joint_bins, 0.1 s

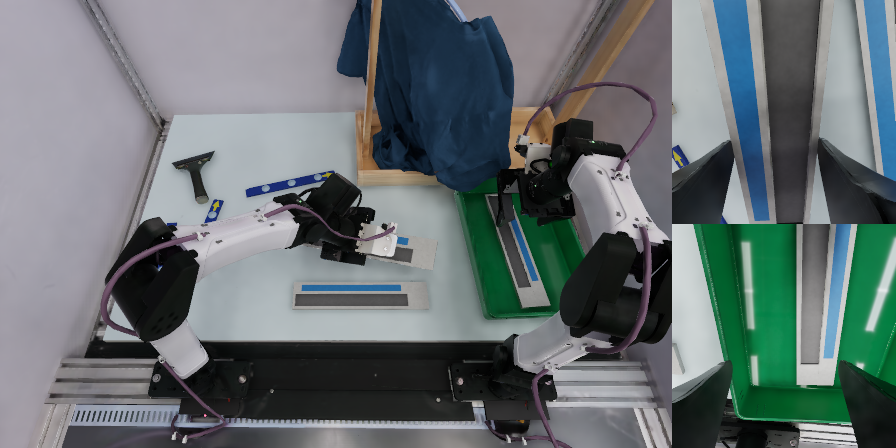R joints -14 92 76 -58 -8 -16, 310 -366 144, 30 7 -95, 6 -100 -5, 88. L joints -46 99 67 -25 14 58, 282 -5 102, 19 -55 -81, -91 21 -36, 63. Camera -126 11 858, 51 2 -86, 1 -100 -2

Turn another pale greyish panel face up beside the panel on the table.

126 132 121 140 128 126 255 128 138 141 114 126 120 67
